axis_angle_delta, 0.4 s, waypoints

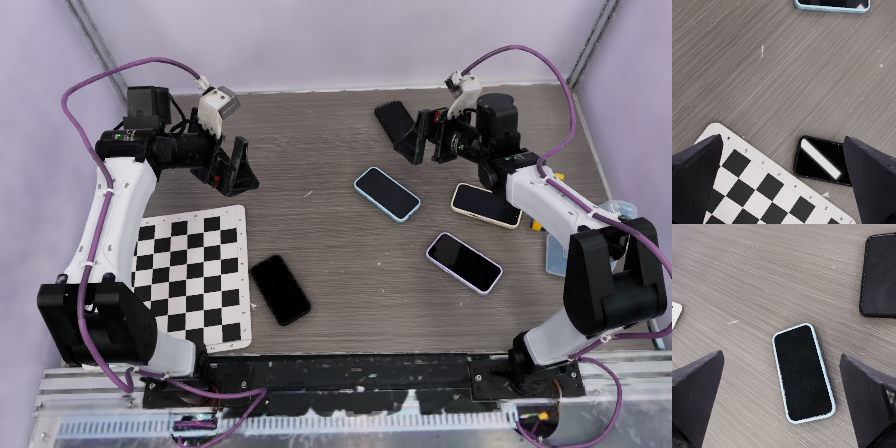R 417 -127 198, 72 61 -34, 50 -79 -36, 90. L 335 207 238, 46 -64 -61, -71 -68 18, 90. Camera -202 12 948, 50 3 -86, -2 -100 -4

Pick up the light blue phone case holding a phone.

right position: 1.4 5.4 -10.3; rotation: -0.50 -0.72 0.49 24.5
left position: 1.0 0.4 -7.5; rotation: 0.37 -0.11 -0.92 33.7
